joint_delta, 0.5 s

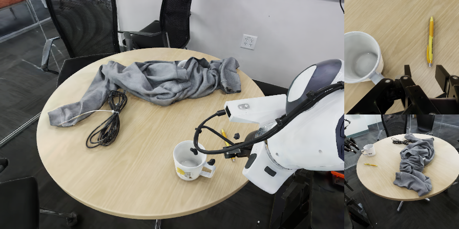R joints 76 21 -39 -144 -53 152 -41, 412 199 120, 39 -41 -82, -78 -63 -5, 41. Camera 410 588 604, 31 -63 -71, -90 -44 0

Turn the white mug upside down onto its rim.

R642591503527304371711505
